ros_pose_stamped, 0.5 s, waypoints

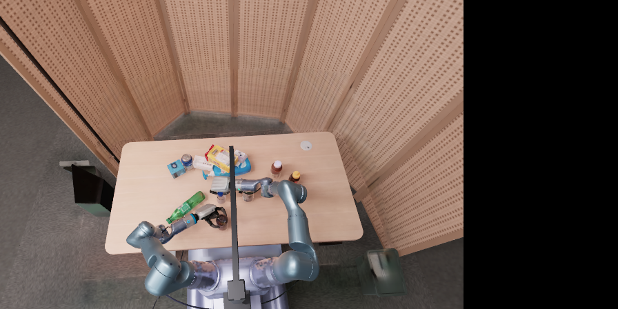R 415 56 156, -24 2 -97, 7 100 0, 27, tips -25 96 109, -45 123 133, -46 75 91, -54 66 71, -70 68 55. L 287 57 86, -50 -76 -41, 84 -55 0, 58, tips -3 86 127, 11 137 141, 18 75 88, 38 79 89, 57 85 84. Camera -104 -6 1432, 51 -1 -86, -4 -100 -2
right_pose: {position: {x: 0.4152, y: 0.0556, z: 0.1555}, orientation: {x: -0.035, y: -0.992, z: -0.003, w: 0.120}}
right_gripper: {position: 0.0271}
right_thumb: {thumb_x: -0.0250, thumb_y: 0.0956, thumb_z: 0.1090}
right_index: {index_x: -0.0448, index_y: 0.1227, index_z: 0.1326}
right_middle: {middle_x: -0.0457, middle_y: 0.0747, middle_z: 0.0909}
right_ring: {ring_x: -0.0543, ring_y: 0.0664, ring_z: 0.0713}
right_little: {little_x: -0.0699, little_y: 0.0675, little_z: 0.0553}
left_pose: {position: {x: 0.2875, y: 0.0570, z: 0.0862}, orientation: {x: 0.738, y: 0.399, z: -0.479, w: 0.258}}
left_gripper: {position: 0.0584}
left_thumb: {thumb_x: -0.0030, thumb_y: 0.0857, thumb_z: 0.1266}
left_index: {index_x: 0.0114, index_y: 0.1375, index_z: 0.1406}
left_middle: {middle_x: 0.0184, middle_y: 0.0753, middle_z: 0.0879}
left_ring: {ring_x: 0.0378, ring_y: 0.0794, ring_z: 0.0887}
left_little: {little_x: 0.0566, little_y: 0.0849, little_z: 0.0836}

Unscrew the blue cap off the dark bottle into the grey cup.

right_pose: {position: {x: 0.4363, y: 0.0580, z: 0.1003}, orientation: {x: -0.155, y: -0.980, z: -0.018, w: 0.127}}
right_gripper: {position: 0.0000}
right_thumb: {thumb_x: -0.0251, thumb_y: 0.0956, thumb_z: 0.1091}
right_index: {index_x: -0.0448, index_y: 0.1226, index_z: 0.1325}
left_pose: {position: {x: 0.2876, y: 0.0569, z: 0.0863}, orientation: {x: 0.738, y: 0.399, z: -0.479, w: 0.258}}
left_gripper: {position: 0.0130}
left_thumb: {thumb_x: -0.0029, thumb_y: 0.0849, thumb_z: 0.1273}
